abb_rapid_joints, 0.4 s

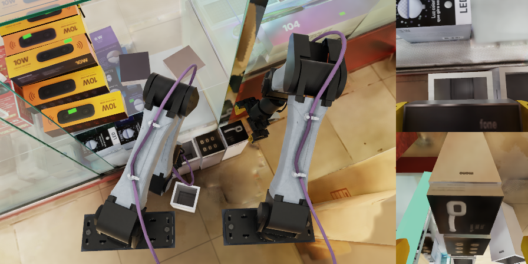R joints -12 153 75 -21 -18 56, 331 -179 267, -8 32 -94, -94 -34 -3, 92. L joints -23 166 27 76 -20 -36, 231 122 252, 51 15 -85, 29 -96 0, 84. Camera 2 16 1156, 33 -3 -94, -4 -100 2
T_ROB_R: MoveAbsJ [-11.8,152.6,74.7,-21.1,-17.6,56.4], vmax, fine, tool0;
T_ROB_R: g_MoveTo 92.1;
T_ROB_L: MoveAbsJ [-23.1,166.4,26.5,75.7,-20.1,-35.7], vmax, fine, tool0;
T_ROB_L: g_MoveTo 84.4;

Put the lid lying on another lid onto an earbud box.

T_ROB_R: g_MoveTo 93.0;
T_ROB_L: MoveAbsJ [-20.7,170.0,29.8,77.2,-19.5,-33.4], vmax, fine, tool0;
T_ROB_L: g_MoveTo 62.3;
